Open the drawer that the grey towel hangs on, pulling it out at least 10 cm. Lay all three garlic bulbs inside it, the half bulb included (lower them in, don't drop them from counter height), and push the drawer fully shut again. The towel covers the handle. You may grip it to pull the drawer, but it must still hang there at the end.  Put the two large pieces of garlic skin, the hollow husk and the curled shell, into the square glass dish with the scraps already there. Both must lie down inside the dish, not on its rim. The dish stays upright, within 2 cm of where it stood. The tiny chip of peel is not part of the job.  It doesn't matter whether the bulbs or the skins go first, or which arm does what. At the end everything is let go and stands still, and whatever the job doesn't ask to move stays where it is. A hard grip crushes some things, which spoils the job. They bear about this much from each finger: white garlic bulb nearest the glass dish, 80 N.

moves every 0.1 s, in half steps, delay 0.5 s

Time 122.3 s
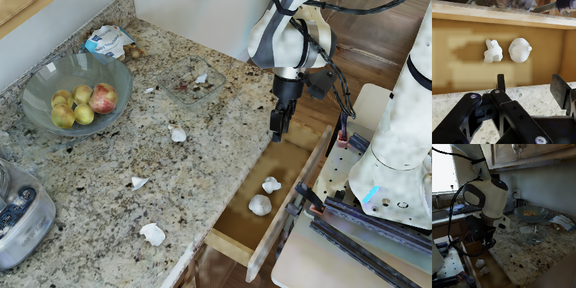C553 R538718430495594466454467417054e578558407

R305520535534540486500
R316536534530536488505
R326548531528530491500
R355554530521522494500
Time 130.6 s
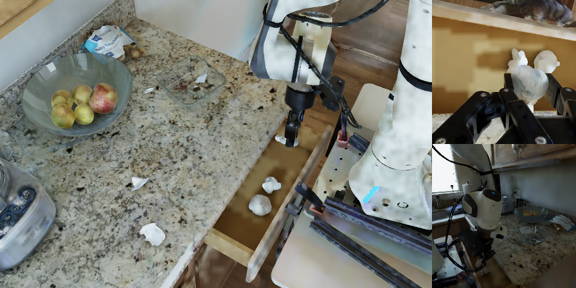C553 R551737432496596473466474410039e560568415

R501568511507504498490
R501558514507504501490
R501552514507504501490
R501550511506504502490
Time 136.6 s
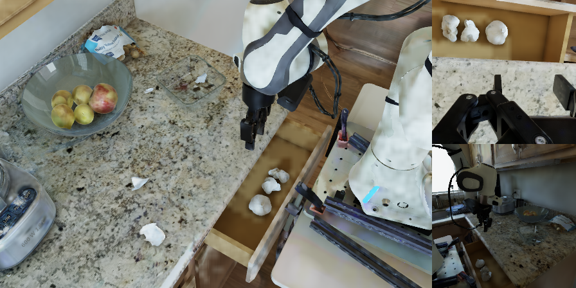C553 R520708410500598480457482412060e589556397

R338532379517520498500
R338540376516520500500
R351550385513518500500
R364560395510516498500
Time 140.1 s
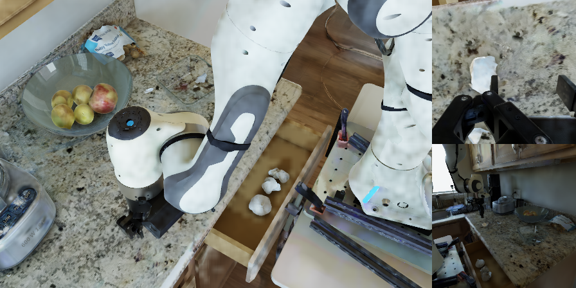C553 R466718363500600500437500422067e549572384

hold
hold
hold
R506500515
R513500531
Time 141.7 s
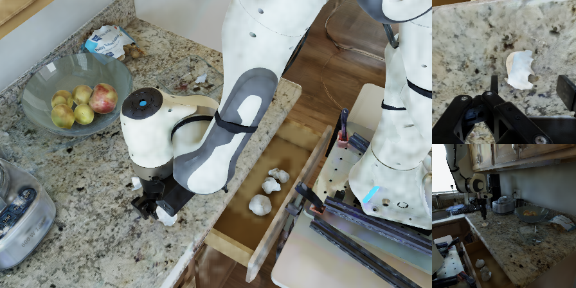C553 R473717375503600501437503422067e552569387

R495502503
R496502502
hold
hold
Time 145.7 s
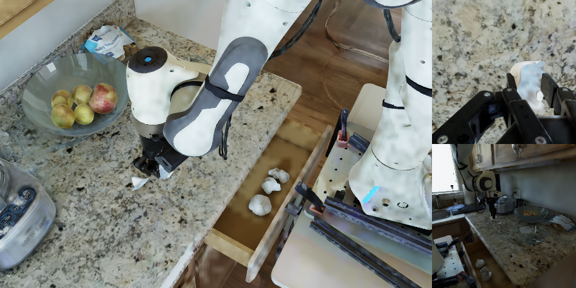C553 R470714404499600502434501425034e554567395

R518480669496494499490
R515486669497494497490
R512490669497494497490
R509492670496494499490
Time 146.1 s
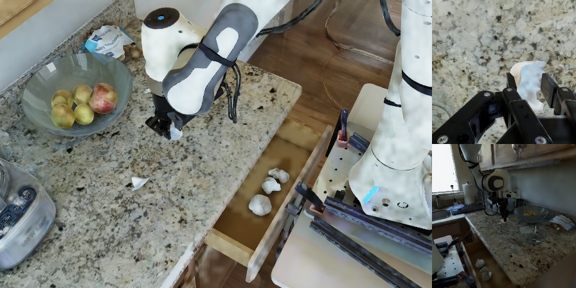C553 R474712431500600502434501425034e555567402

R507504657496496499490
R506516646496496499490
R502550597496494499490
R497576554496494499490
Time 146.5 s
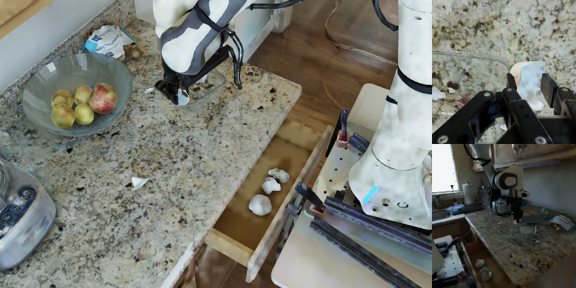C553 R477710458500600502434501425034e554569410

R495584522496494499490
R489576507
R489562507499496504490
R490550510499496504490
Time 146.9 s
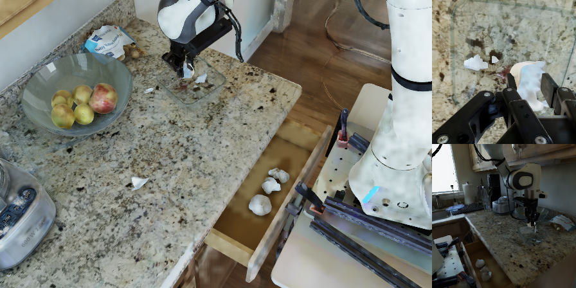C553 R479712480500600502434502425034e550575418

R493526512499496507490
R493508512499496507490
R496496512499498507520
R494490511499498507520
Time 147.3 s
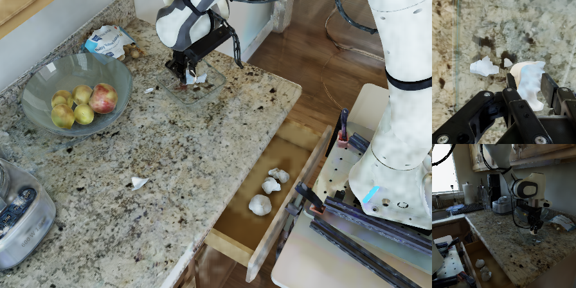C553 R480725481503600500435502424034e544582422

R495490509498498506520
R497490507499496504513
R499490507
R500492503
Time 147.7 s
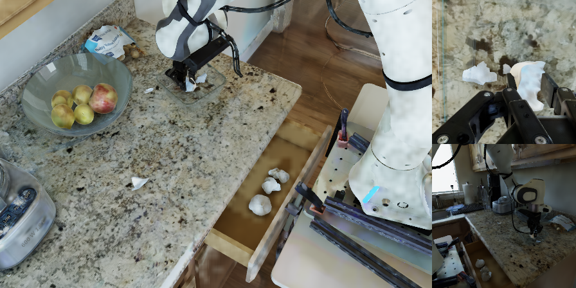C553 R479730482503600500435502424034e542585424

R501494498
R501494496
R501494496
R503494497
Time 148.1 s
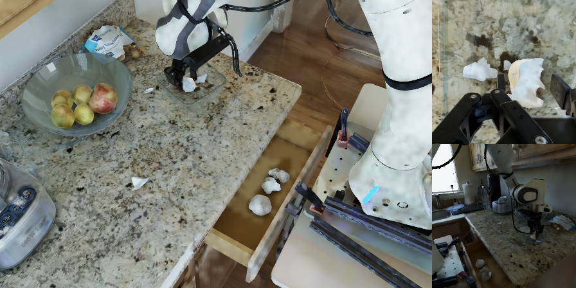C553 R479729483501600500435501424054e542585424

R504496498
R505496497
R505498497
R505500497
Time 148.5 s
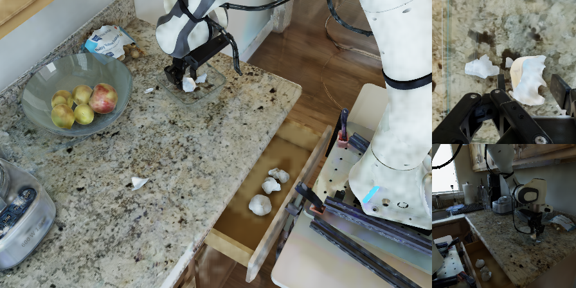C553 R478729483501600500436500423054e542585425

R505500497
R505500497
R504500498
hold
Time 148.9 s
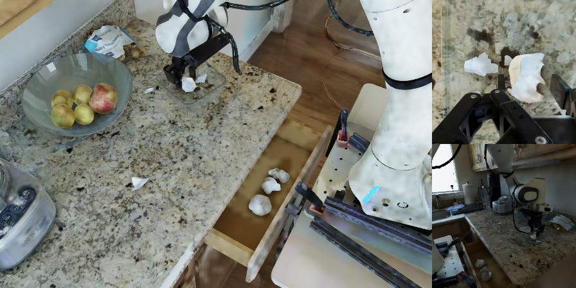C553 R478728483500600500436500423054e542585425

hold
hold
hold
R500474500
R500450500
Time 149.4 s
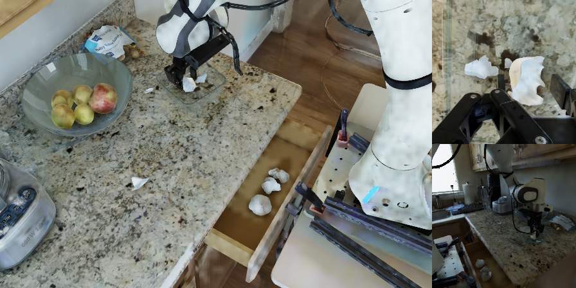C553 R479728483501600500436500423054e543584425

R499410492500498500500
R499380479498494499500
R490394436500480497500
R482418395501466496500
R472460359501454496500
R466490341501448496500
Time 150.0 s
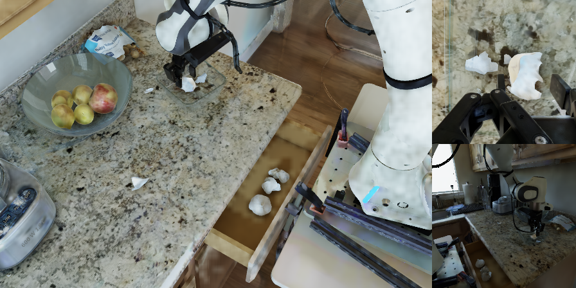C553 R477724483499600500436500423054e545581423

R463506339501446496505
R461510348503444497505
R458508355504444498506
R454506360504444501500
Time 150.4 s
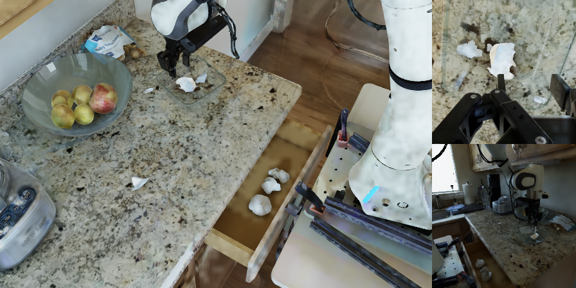C553 R473709472498600500446499416054e550574417

R451504360504444501500
R449504359503444503500
R448512360503446503500
R444518362505448504500
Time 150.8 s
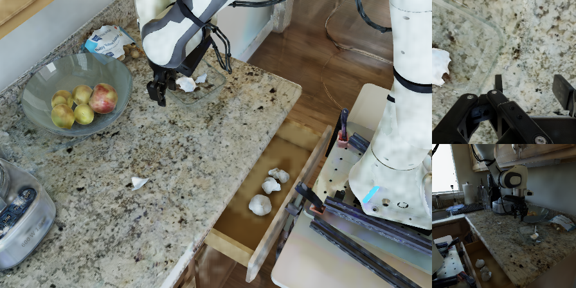C553 R467710445501600498472498404059e551572409

R446528382506458502500
R445540396504464501500
R448546424503474503500
R450548447503482503500
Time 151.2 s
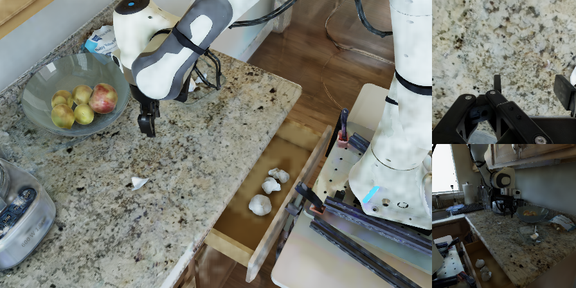C553 R460711421501600498500498400061e549571403

R459540477503490503500
R467530494503494503500
R469520503
R472516506
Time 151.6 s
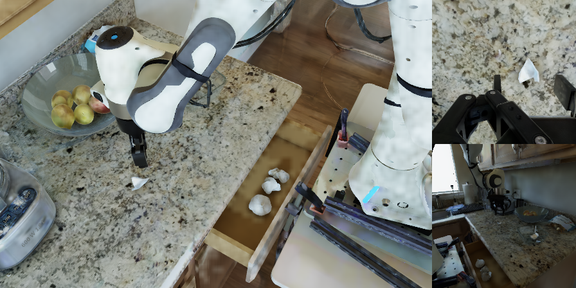C553 R456713402501600499520499402061e547573398

R473514504
R475514506
R479514504
R485512503
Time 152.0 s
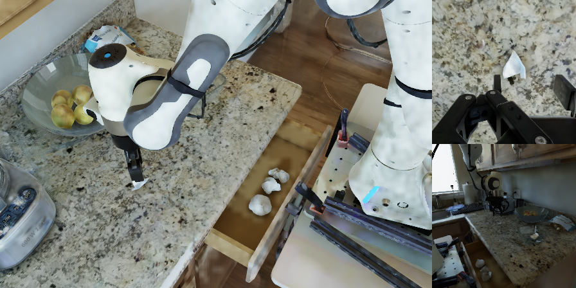C553 R454716398501600499523499403061e544575397

R492508501
R496502502
hold
R503496500
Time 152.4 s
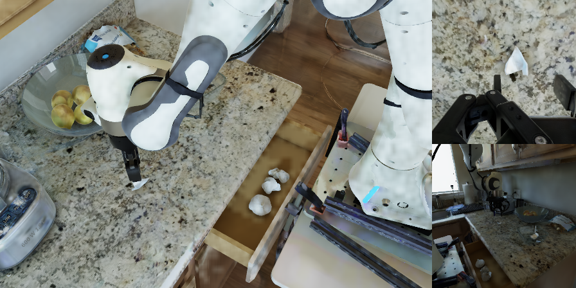C553 R452717399500600500525500403061e543576397

R504496501
R504496501
R504496501
R506496499
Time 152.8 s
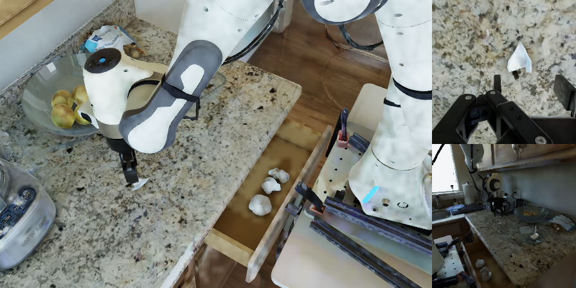C553 R450718399500600500525500403061e541578397

R504496498
R504496498
R504496498
R504496498
R504496498
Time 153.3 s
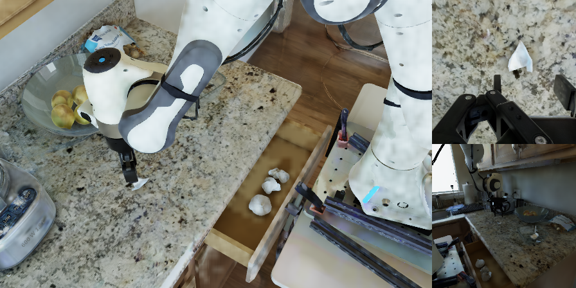C553 R450718399500600500524500403061e541578397

R506496499
R504498501
R506498502
R504500501
R504500501
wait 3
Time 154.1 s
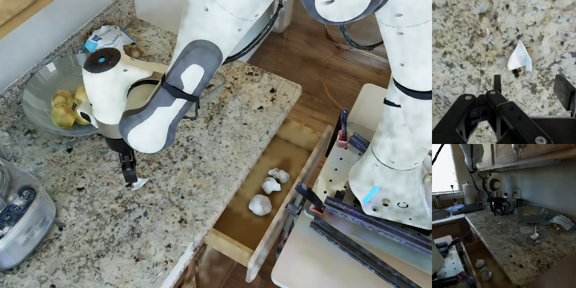C553 R450718399500600500524500403061e541577397

hold
hold
R498522499
R498544499
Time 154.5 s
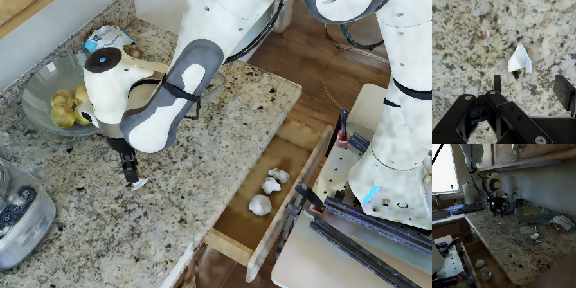C553 R451718399500600500524500403061e541578397

R494572498
R490598497500502500500
R486600499
R483592499
R477564500
R474540500
R474522500
R474514500
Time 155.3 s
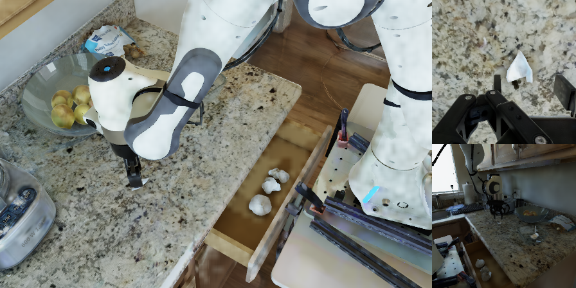C553 R453726399501600500524500403061e538581397

R482512501500502503460
R489512501499500502460
R494510501500500500460
R500506500500500500460
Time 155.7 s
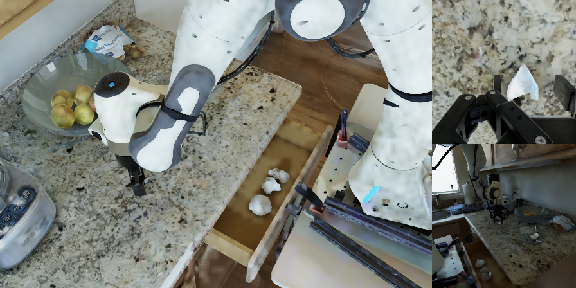C553 R453733398501600500524500403061e534585397

R503498500500500500461
R506498499500500500463
R506498499500500500463
R506498499500500500463
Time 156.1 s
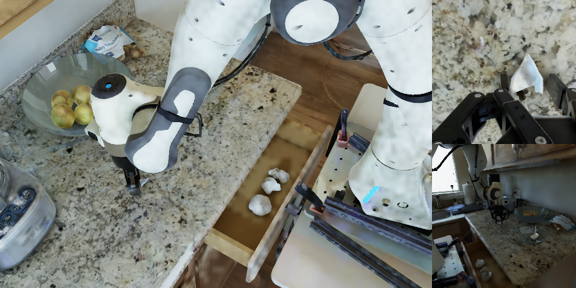C553 R450734398500600500523500403039e533586397

R506498499
R506498499
R506498499
R506498499
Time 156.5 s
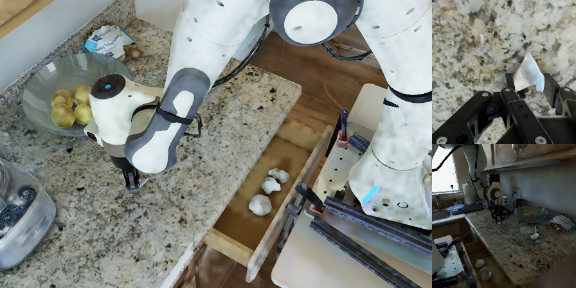C553 R450734398500600500523500403037e533587397

R504498501
R504498501
R504498501
R504498501
R504498501
R504498501
R506498499
R506498499
R504498501
R504498501
R504498501
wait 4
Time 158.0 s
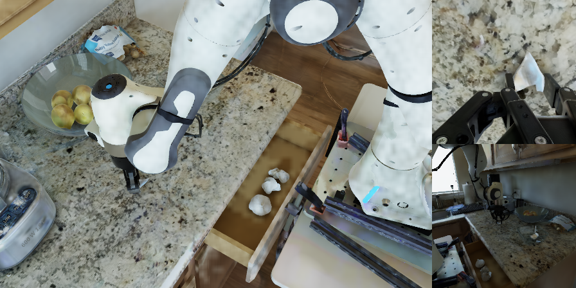C553 R450734398500600500523500403037e533586397

hold
R500474500
R500448503
R504408511
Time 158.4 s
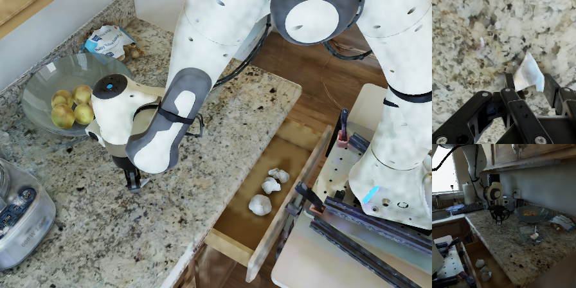C553 R451734399500600500523500403037e534585397

R512374517500502497490
R533374552498512496490
R551386583498522496490
R571424616497534497490
R582456633497542497490
R586478639494546498490
R583488639496548499490
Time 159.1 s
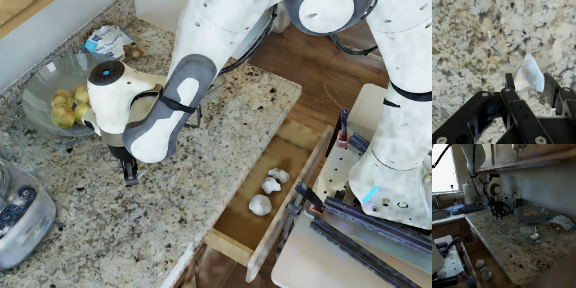C553 R450721401499600501522502402037e540579398

R574488637494548501490
R570486636496548502490
R564486637497548503490
R563484638497548503490
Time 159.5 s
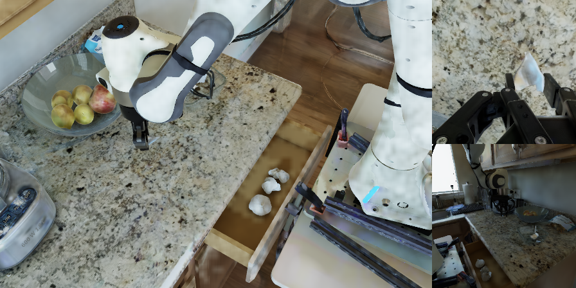C553 R461711422500600502504502400037e549571401

R561486637499548504490
R560486639499548504490
R549510617497542503490
R537534594496534505490
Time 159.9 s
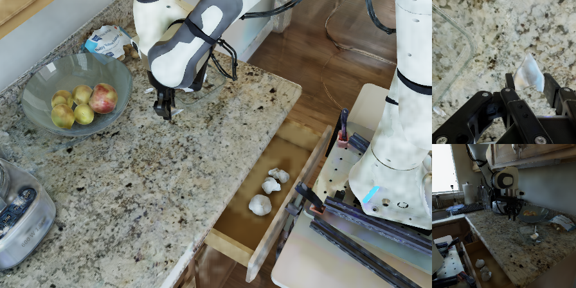C553 R474711445502600501479502402037e553569407

R514566555497522503490
R495594529497512503490
R483598515
R475592508
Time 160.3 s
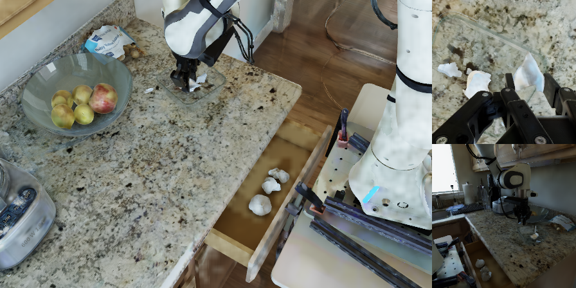C553 R485709467502600501456502410037e556569412

R473578511
R472566516
R475548515
R476532517
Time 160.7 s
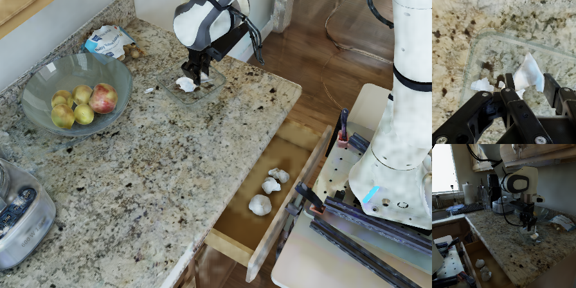C553 R490718472502600500447501415037e553572416

R476520514499496504520
R474514513499496504520
R476512511499496504520
R477512512499496504513
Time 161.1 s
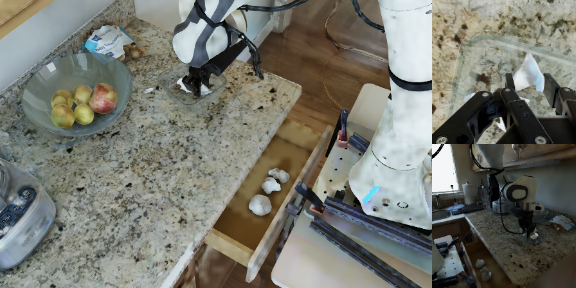C553 R490727472502600501446502416037e548576418

R481512511
R487510510
R493506505
R496502502
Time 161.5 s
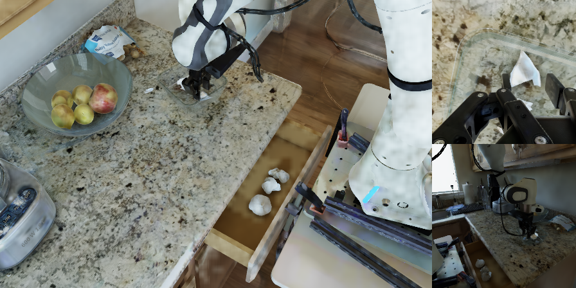C553 R489728473502600501447502415052e547578419

hold
hold
R503496497
R503496497
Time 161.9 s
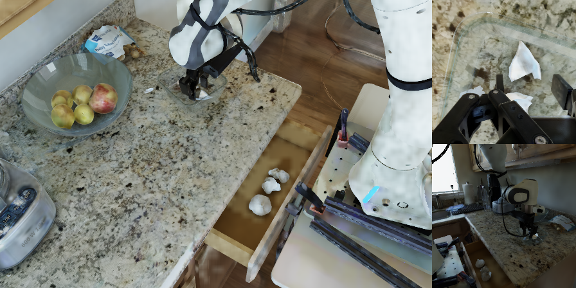C553 R487729474501600500448500415056e546579420

R504496498
R504496498
R504498498
R504498498
R504498498
R504498498
R504498498
R504498498
R503496497
R501496498
R501496498
R501496498
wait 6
